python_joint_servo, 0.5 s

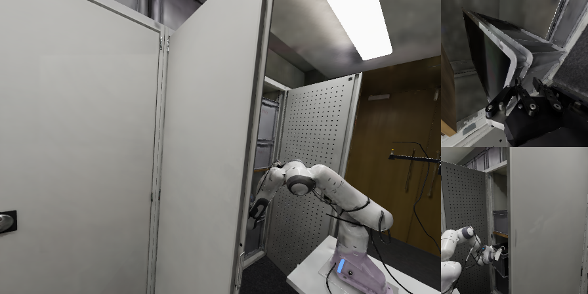R joints 54 54 -28 -107 -1 206 -59, 688 363 280, 75 22 -63, -60 -17 -78, 37. Camera -140 973 867, 80 -59 -9, -58 -81 9
arm.servo_j([0.942, 0.951, -0.495, -1.874, -0.019, 3.592, -1.022])
arm.gripper.move(0.037)

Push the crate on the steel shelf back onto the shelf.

arm.servo_j([0.786, 0.989, -0.430, -1.734, -0.119, 3.544, -1.021])
